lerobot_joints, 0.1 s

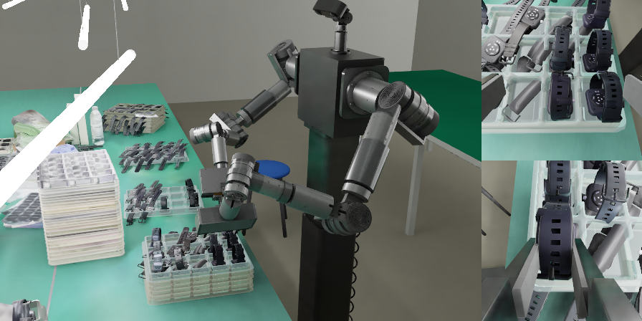R joints 150 -100 -134 -61 57 76 -35, 455 146 150, 10 64 -76, 99 -12 4, 19. L joints -128 -68 108 -82 -76 100 68, 534 323 193, -8 -70 -71, -99 11 1, 80. Camera 936 1619 903, -32 -88 -34, -94 34 0
{"right_j1.pos": 149.6, "right_j2.pos": -100.0, "right_j3.pos": -134.0, "right_j4.pos": -61.1, "right_j5.pos": 56.7, "right_j6.pos": 76.5, "right_j7.pos": -35.1, "right_grip.pos": 24, "left_j1.pos": -127.7, "left_j2.pos": -68.2, "left_j3.pos": 108.2, "left_j4.pos": -81.8, "left_j5.pos": -75.9, "left_j6.pos": 100.4, "left_j7.pos": 68.1, "left_grip.pos": 100}

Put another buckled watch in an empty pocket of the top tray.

{"right_j1.pos": 148.7, "right_j2.pos": -99.9, "right_j3.pos": -134.5, "right_j4.pos": -60.5, "right_j5.pos": 56.5, "right_j6.pos": 75.3, "right_j7.pos": -35.8, "right_grip.pos": 15, "left_j1.pos": -127.7, "left_j2.pos": -68.2, "left_j3.pos": 108.2, "left_j4.pos": -81.8, "left_j5.pos": -75.9, "left_j6.pos": 100.4, "left_j7.pos": 68.1, "left_grip.pos": 100}
